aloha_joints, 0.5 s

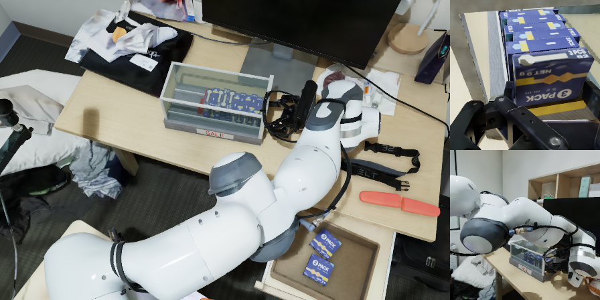R joints -39 85 31 -46 23 93 54, 670 -77 72, -3 91 -42, 100 3 0, 76. Camera 49 -212 1122, 39 17 -90, 40 -92 0
[-0.687, 1.480, 0.543, -0.801, 0.404, 1.615, 0.949, 0.87]

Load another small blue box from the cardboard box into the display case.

[-0.765, 1.426, 0.519, -0.789, 0.380, 1.604, 0.914, 1.00]
